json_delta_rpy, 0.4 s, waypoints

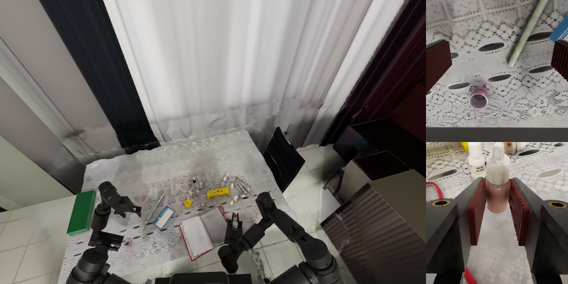R 372 -177 64, 83 -18 -52, -21 -98 0, 21. L 377 462 121, 0 -2 -100, 2 -100 2, 86. Camera -74 -48 1244, 68 0 -73, -4 -100 -3

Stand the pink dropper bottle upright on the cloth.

{"right": {"position": {"x": -2.3, "y": 2.6, "z": -1.1}, "rotation": {"roll": 0.2, "pitch": -1.4, "yaw": -0.3}, "grip": 0.13}, "left": {"position": {"x": -0.2, "y": -0.1, "z": -0.2}, "rotation": {"roll": 0.0, "pitch": 0.1, "yaw": 0.0}}}
